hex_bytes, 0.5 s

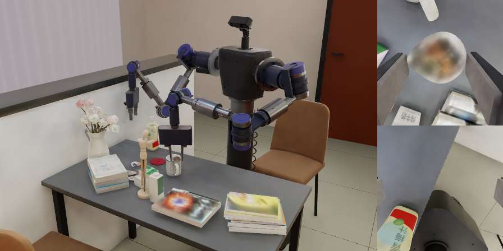R -349 710 2124, -2 100 1, 15 -1 99, 90. L -58 746 1581, 4 99 11, 99 -3 -11, 46. Camera 891, 0 34 94, 100 0 0

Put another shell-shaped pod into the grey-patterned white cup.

800800800800800800013C3164B8AA847A1781388C
